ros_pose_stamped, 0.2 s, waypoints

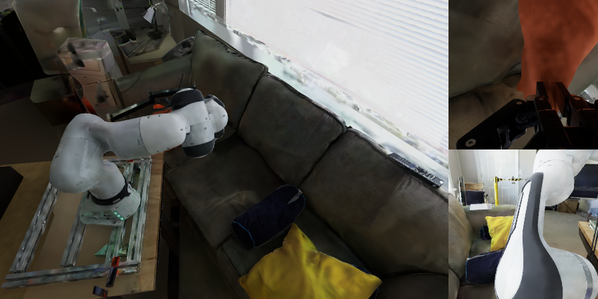R 305 569 395, -30 79 -54, -79 12 61, 17. Camera 363 -429 1353, 6 62 -78, 99 -10 0
pose: {position: {x: 0.3049, y: 0.5693, z: 0.3952}, orientation: {x: -0.470, y: 0.741, z: 0.470, w: 0.096}}
gripper: {position: 0.0169}

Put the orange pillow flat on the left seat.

pose: {position: {x: 0.2916, y: 0.5582, z: 0.3951}, orientation: {x: -0.455, y: 0.749, z: 0.471, w: 0.102}}
gripper: {position: 0.0000}
